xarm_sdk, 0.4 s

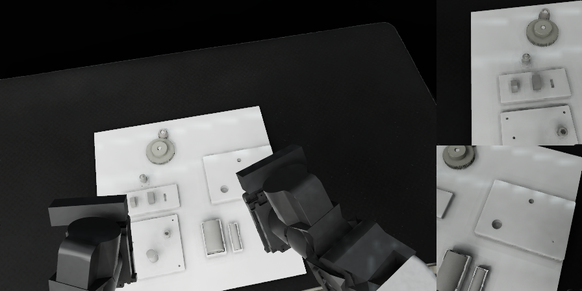R 299 -124 132, 61 17 -77, 28 -96 0, 30. L 306 134 132, 69 -6 -72, -13 -99 -4, 28. Camera 145 -1 763, 44 -10 -89, -22 -98 0
right.set_servo_cartesian([298.6, -123.6, 132.4, 179.6, -39.3, 16.3])
right.set_gripper_position(344)
left.set_servo_cartesian([306.1, 133.9, 131.8, -176.8, -43.7, -10.0])
left.set_gripper_position(323)

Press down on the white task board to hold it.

right.set_servo_cartesian([230.4, -127.6, 170.0, 180.2, -46.4, 11.8])
left.set_servo_cartesian([239.7, 151.8, 184.2, -179.4, -47.2, -15.7])
left.set_gripper_position(318)
